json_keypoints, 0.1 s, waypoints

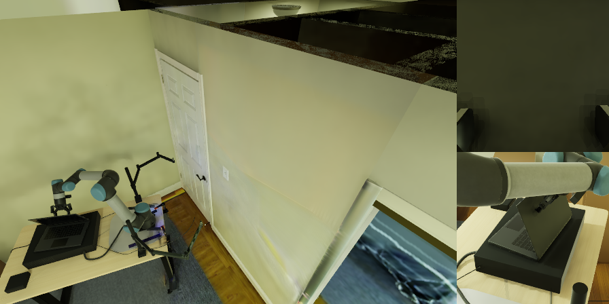R 611 -49 170, 6 56 -83, -100 9 -1, 85. Camera -422 1311 1686, -20 -75 -63, -97 26 0
{"arm": {"points": [604.2, -116.6, 269.1, 663.5, -53.8, 170.7, 559.1, -44.8, 169.3]}}

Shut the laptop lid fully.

{"arm": {"points": [605.9, -73.3, 256.4, 664.0, -18.7, 152.5, 559.4, -9.9, 151.7]}}
